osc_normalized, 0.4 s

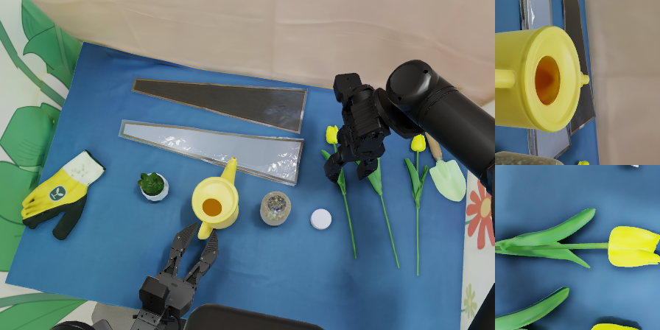R 434 -163 71, -19 -6 -98, 31 -95 0, 51. L 247 124 85, 90 -20 -38, -21 -98 0, 36. Camera 154 12 1011, 27 5 -96, 18 -98 0

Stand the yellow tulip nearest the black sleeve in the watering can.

[0.007, 0.004, -0.097, 0.000, 0.000, 0.000, 0.34, -0.116, 0.029, 0.117, -0.006, -0.010, -0.009, 0.10]
